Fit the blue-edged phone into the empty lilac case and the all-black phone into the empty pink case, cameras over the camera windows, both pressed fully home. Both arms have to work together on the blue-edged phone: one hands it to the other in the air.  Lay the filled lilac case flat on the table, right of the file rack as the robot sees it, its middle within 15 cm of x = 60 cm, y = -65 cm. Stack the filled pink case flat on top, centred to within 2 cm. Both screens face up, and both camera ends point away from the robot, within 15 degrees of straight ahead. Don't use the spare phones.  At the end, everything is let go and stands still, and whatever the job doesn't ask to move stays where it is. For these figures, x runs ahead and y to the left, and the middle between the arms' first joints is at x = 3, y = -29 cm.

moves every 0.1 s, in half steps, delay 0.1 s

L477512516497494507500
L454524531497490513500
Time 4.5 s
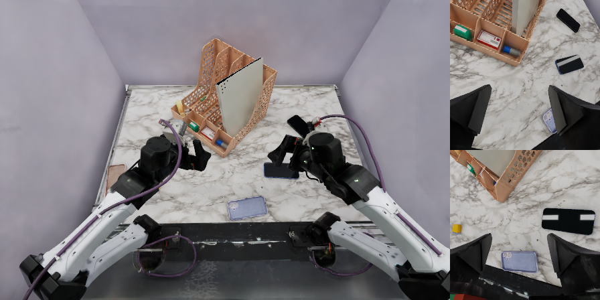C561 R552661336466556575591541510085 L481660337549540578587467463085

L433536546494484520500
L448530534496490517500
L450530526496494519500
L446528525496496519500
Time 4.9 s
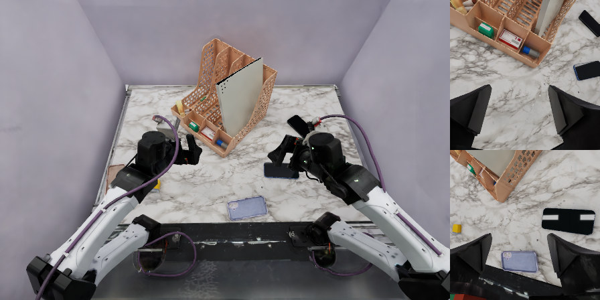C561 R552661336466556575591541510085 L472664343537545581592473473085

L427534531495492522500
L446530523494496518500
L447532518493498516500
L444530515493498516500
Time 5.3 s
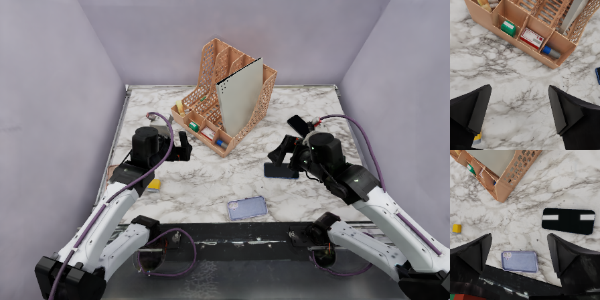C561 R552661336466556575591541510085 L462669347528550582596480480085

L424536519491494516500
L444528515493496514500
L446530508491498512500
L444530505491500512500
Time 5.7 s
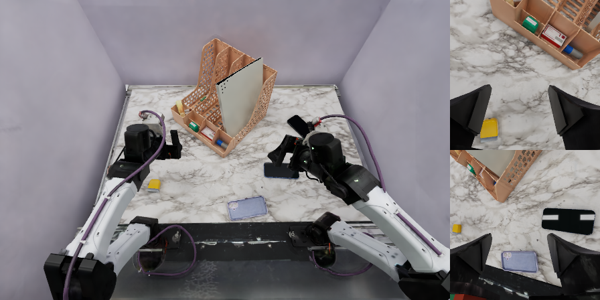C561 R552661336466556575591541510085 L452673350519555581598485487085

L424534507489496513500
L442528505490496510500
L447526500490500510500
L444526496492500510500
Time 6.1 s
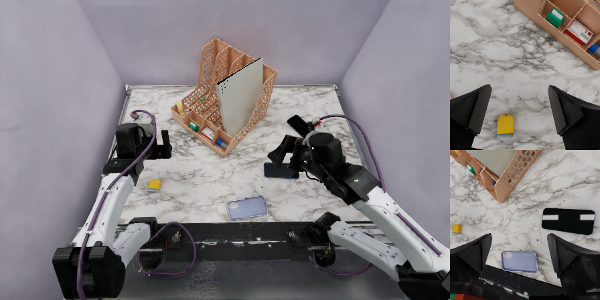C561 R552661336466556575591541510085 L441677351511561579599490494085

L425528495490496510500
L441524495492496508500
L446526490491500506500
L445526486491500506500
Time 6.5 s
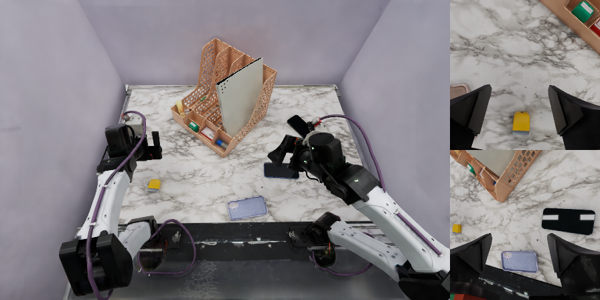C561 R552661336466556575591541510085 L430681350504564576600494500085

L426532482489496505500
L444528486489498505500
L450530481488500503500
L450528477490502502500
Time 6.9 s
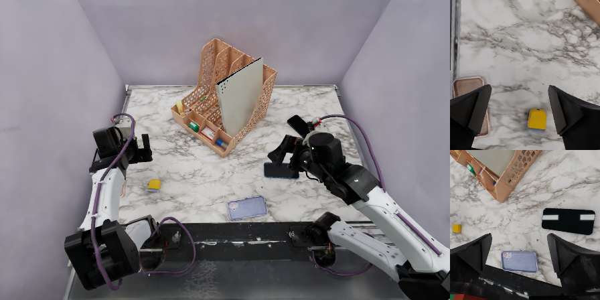C561 R552661336466556575591541510085 L420685348498568573600497506085

L430528471490498502500
L448524477492498502500
L455526473492500500500
L454524471494502499500
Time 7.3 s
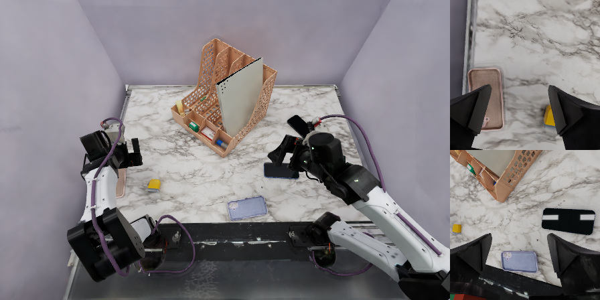C561 R552661336466556575591541510085 L409689344492572569599499512085

L440528462491498498500
L454526468493498497500
L464524467493502497500
L469518470497504497500
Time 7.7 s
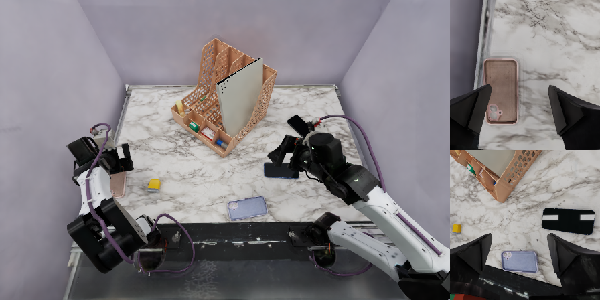C561 R552661336466556575591541510085 L400692339488574566598500518085

L463522463497500495500
L465522465495500495500
L480518474497502495500
L493520485499506496500
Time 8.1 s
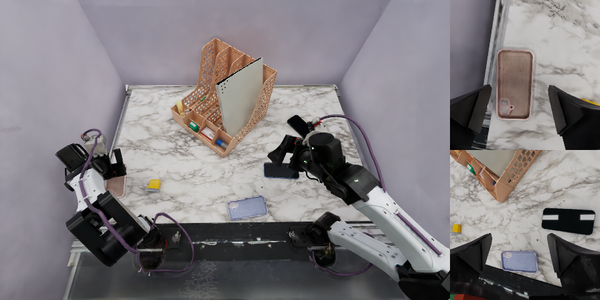C561 R552661336466556575591541510085 L393695334486576563598500522085

L500522492501508496500
L503524495501508496500
L502516500503508497500
L497510505506506499500
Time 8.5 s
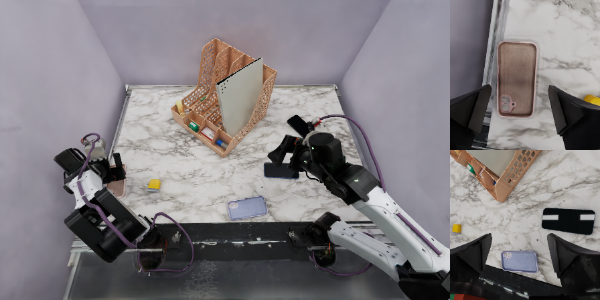C561 R552661336466556575591541510085 L392699331488578561598498522085

L495508505506506501500
L497512505506506501500
L497516503506506501500
L497510505506504501500
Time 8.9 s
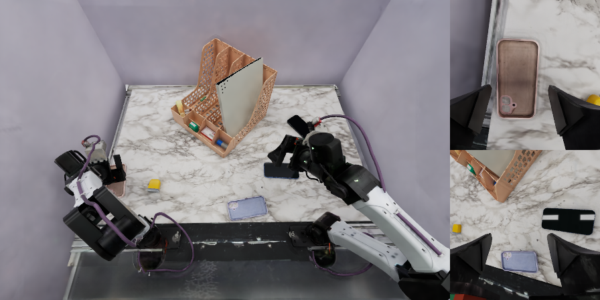C561 R552661336466556575591541510085 L392701330488578561598498521085

L495502507506504501500
L496496509506504501500
L498496509506504501500
L498496509506504501500
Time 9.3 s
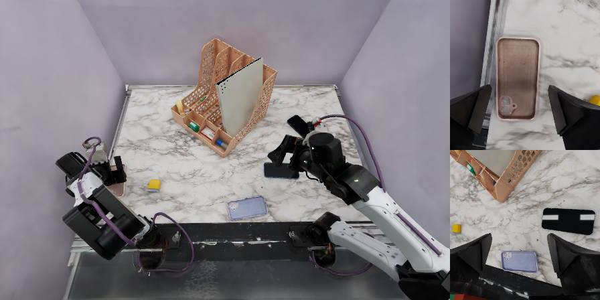C561 R552661336466556575591541510085 L392702330488578561598498521085

L498496509506504501500
L499498506504504499500
L501500504
hold
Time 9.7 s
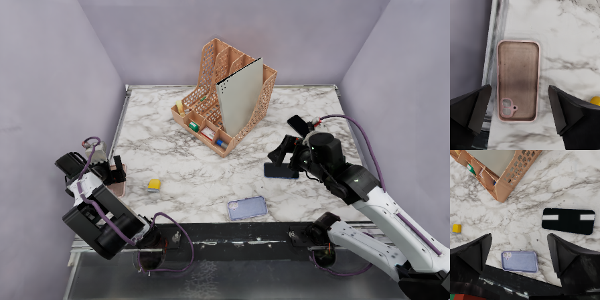C561 R552661336466556575591541510085 L391702331488577563598498520085

hold
hold
hold
hold
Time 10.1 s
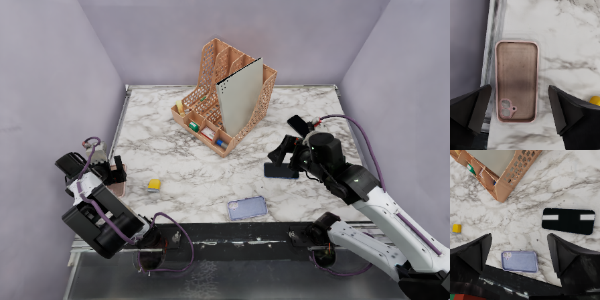C561 R552661336466556575591541510085 L392702331489577563598497519085

L492506502
L489516505500502500500
L487524505
L489528507
L493518506
L498516502
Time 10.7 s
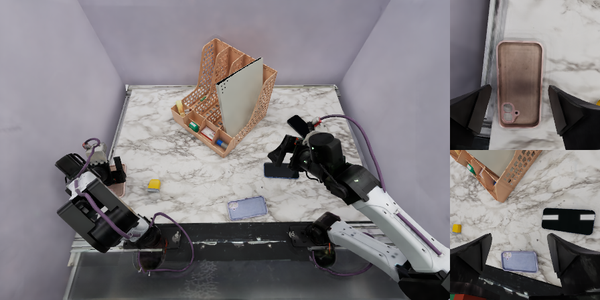C561 R552661336466556575591541510085 L390705331490577563598497519085

L500514502
L500518500
L502520500
L502520500
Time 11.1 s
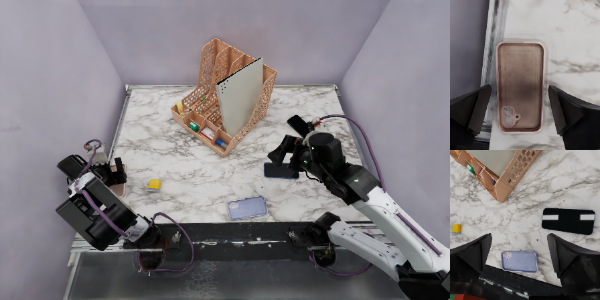C561 R552661336466556575591541510085 L390707332490577564598497519085

L502516500
L500514500
L500514500
L502512500
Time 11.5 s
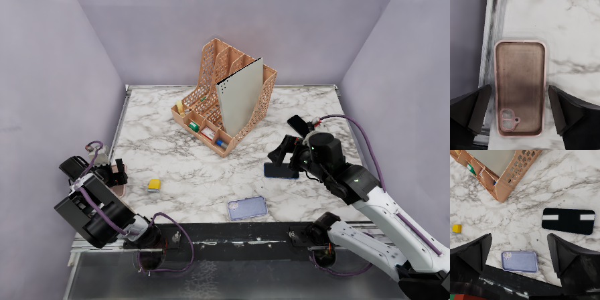C561 R552661336466556575591541510085 L390709332490576564598498518085

L502510500
L502506500
L503504497
L503506497
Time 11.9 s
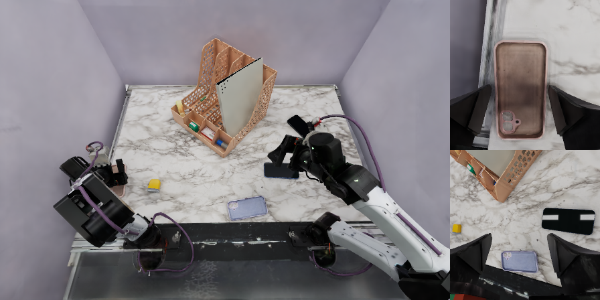C561 R552661336466556575591541510085 L390710332490576564598498518085

L505506497
L503504497
hold
hold
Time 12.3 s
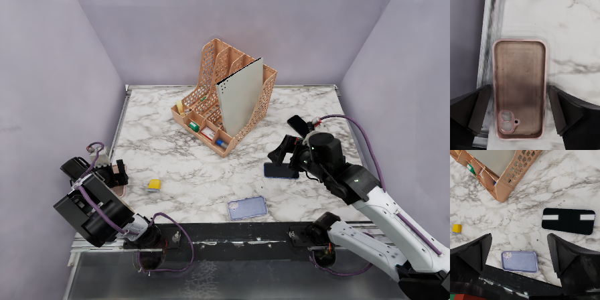C561 R552661336466556575591541510085 L390711332490576564598498518085

hold
R501496512499498494500 L500500500500500500460
R503494522497496486500 L500500500500500500460
R503490532496494482500 L500500500500500500460
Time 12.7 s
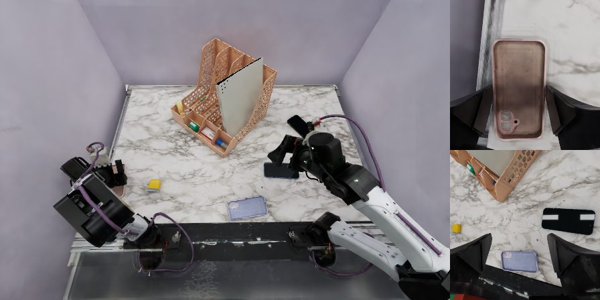C561 R552662336466557575591541510085 L390711332490576564598497518075

R505478540498492480500 L500500500500500500460
R508472543499490480500 L500500500500500500460
R509474541499490480500
R510472543501488479500 L500486500
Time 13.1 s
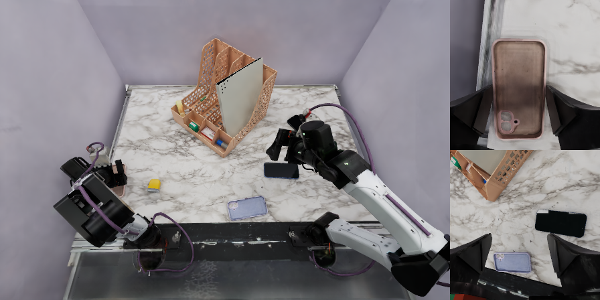C561 R552663342471565570594531510085 L390711332490576564598497518075

R510478543499488478500 L500472500
R511482541498488480500 L512444506500504500490
R511484539498488482500 L523418509500510500490
R512486534498490484500 L528396516502514502490
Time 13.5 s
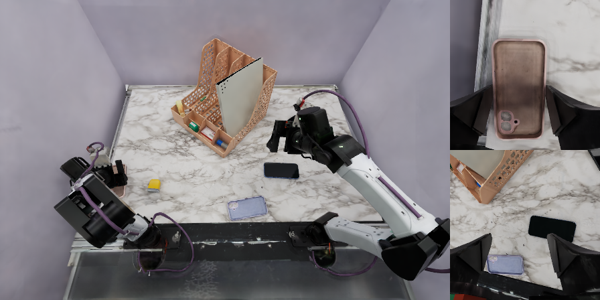C561 R553662349475569567597523513085 L391709331491577563598496518075

R511486532499488486500 L552406521503524503490
R510486535499490486500 L580432519498532500490
R512486536499490486500 L597454513495536497490
R513486538499490486500 L602462507495538495490
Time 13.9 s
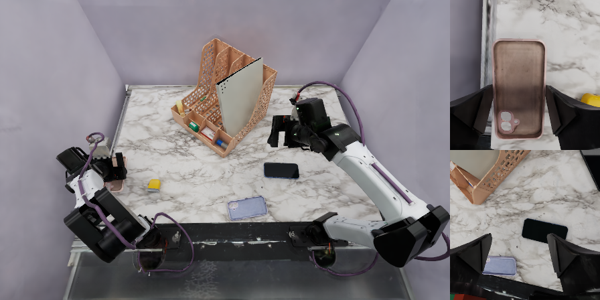C561 R554662353477573565597517516085 L395698334493575566599500510075

R513488540497488486500 L597460504497538497490
R515490538497490488500 L589460504500536500490
R515492540497488488500 L591460502500538500490
R517494539497488486500 L594462497500540500490
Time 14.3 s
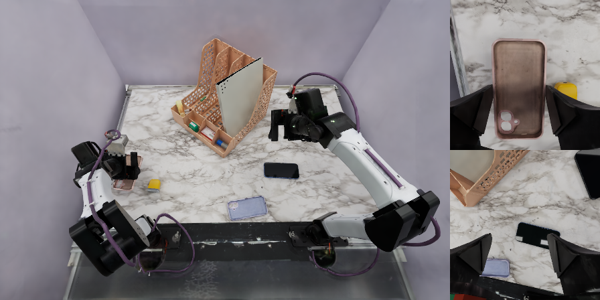C561 R556663360479576561597511520085 L411695335509577563599497489075

R515492538497488488500 L585466493500538500490
R518494541497488488500 L588466492500540500490
R520498543495488487500 L590466492502542500490
R519496537495488489500 L578470492500536500490
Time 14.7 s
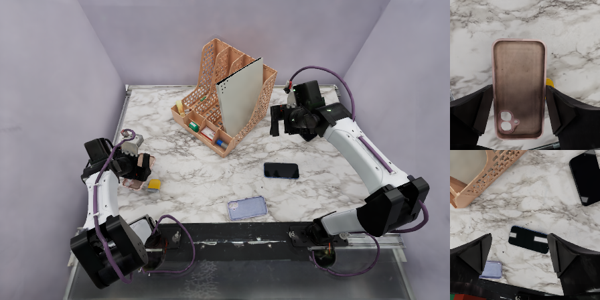C561 R558664365481580558597506523085 L423692334521577560595497470075

R520500541495488489500 L581468494502538500490
R521504540495486489500 L583468495502540500490
R520500532496488491500 L571468498502534502490
R521502536496488491500 L579466503502538502490
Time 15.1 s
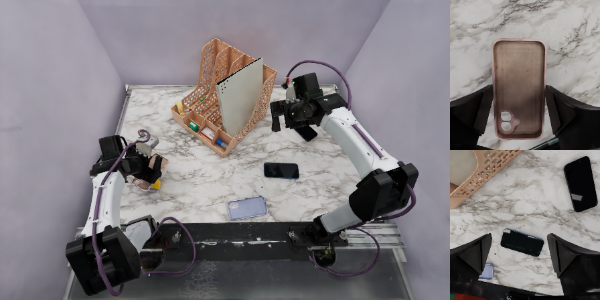C561 R560666371483583554596501527085 L435691334533578554587497452075

R523504536494488491500 L579466506504540499490
R520500532496488493500 L567468507504534499490
R523504536496488493500 L574474510502536500490
R524508532494488493500 L578478511500536500490
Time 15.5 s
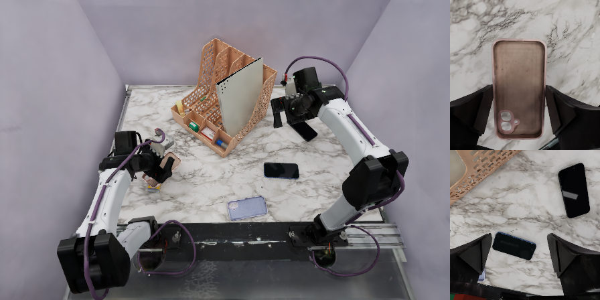C561 R563668377485585550595499531085 L447689334543577547576497436075

R520504532497488495500 L576476511500534500490
R522506532495490495500 L582476516502534502490
R523508530495488495500 L581476521504530501490
R523506530495488495500 L588478525504532501490
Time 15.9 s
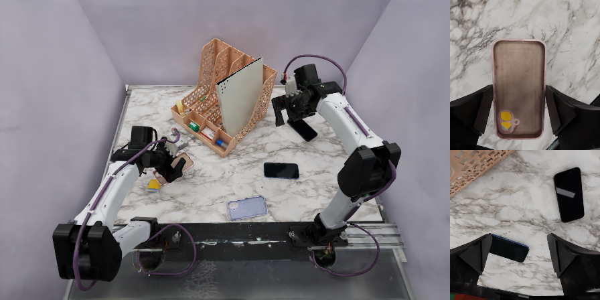C561 R566671381485587547594497535085 L458689335551578537563496422075

R525508529495488495500 L593482528506530501490
R525510527495490495500 L591484531506526501490
R525512527495490495500 L591484531508524498490
R519506520497490497500 L568480530508516498490
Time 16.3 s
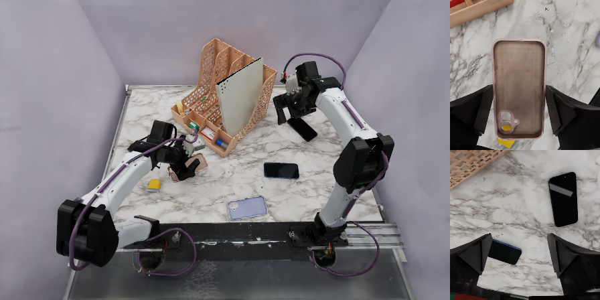C561 R569674386486589544592496539085 L472690336557578525546494412075

R519506520495490497500 L570482527510514498490
R521506520495490497500 L577486521508514498490
R522508526496490499500 L594490517508520498490
R520508518496492499500 L579488515508516498490
